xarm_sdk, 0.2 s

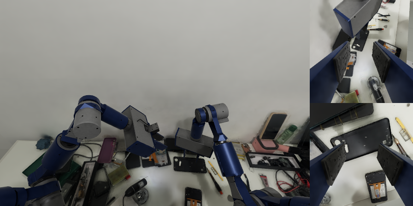R 480 -174 90, 6 -7 -100, -41 -91 4, 50. L 439 -25 269, 16 -62 -77, -97 -25 0, 35. Base. Camera 116 1 748, 75 0 -66, 0 -100 0
right.set_servo_cartesian([480.0, -173.9, 90.1, 177.8, -4.8, -24.2])
right.set_gripper_position(491)
left.set_servo_cartesian([438.9, -24.8, 268.8, 179.8, -39.7, -75.1])
left.set_gripper_position(344)
base.move(0.0, 0.0, 0.0)

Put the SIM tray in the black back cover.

right.set_servo_cartesian([474.6, -193.4, 112.7, 177.3, -7.5, -29.0])
right.set_gripper_position(489)
left.set_servo_cartesian([439.2, -24.6, 269.0, 179.8, -39.7, -75.1])
left.set_gripper_position(337)
